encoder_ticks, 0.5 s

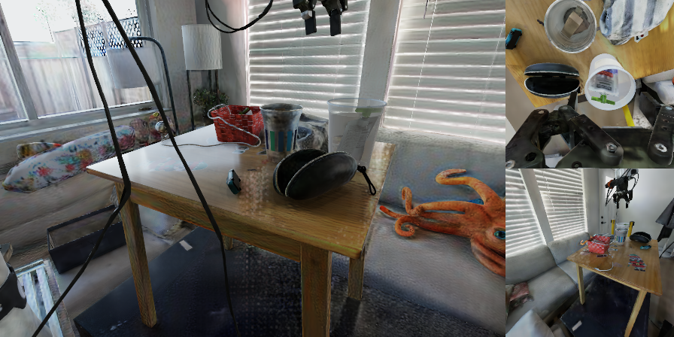R joints 6 13 -12 -75 -9 89 87, 621 -99 269, -2 -20 -98, 100 -4 -1, 77. Camera 105 -446 230, 62 68 -38, 73 -68 -2
2118,2201,1907,1189,1947,3065,3039,77

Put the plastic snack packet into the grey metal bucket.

2109,2174,1917,1147,1976,3083,3017,76
